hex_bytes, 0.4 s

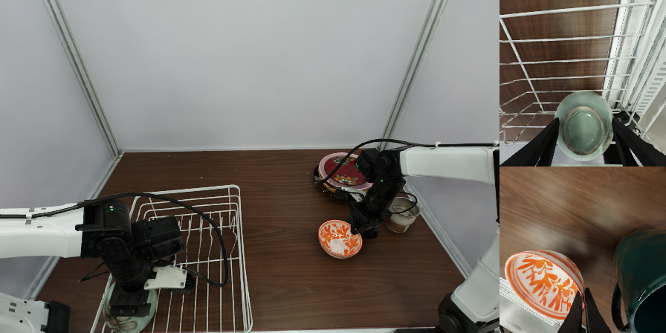R 287 589 439, -25 97 -7, 88 26 40, 4. L -231 560 251, -7 100 4, 4 4 -100, 69. Camera 657, -1 63 77, 100 1 0

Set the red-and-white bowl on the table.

803802806800800800FFF8067FE80180480781A450
